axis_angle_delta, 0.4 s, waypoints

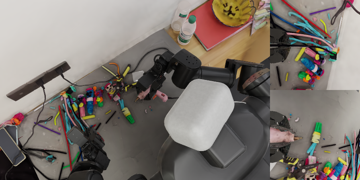R 299 -16 54, -7 49 -87, 99 14 -1, 31. L 327 272 59, 55 -7 -83, 7 -99 12, 4. Camera 139 155 1285, 16 -13 -98, -63 -78 0

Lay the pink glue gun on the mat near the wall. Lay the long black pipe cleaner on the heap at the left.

right position: 0.1 -0.1 0.6; rotation: 0.05 -0.04 -1.00 2.4; gripper: 0.0
left position: -0.4 0.6 0.8; rotation: 0.07 0.12 -0.99 3.0; gripper: 0.0
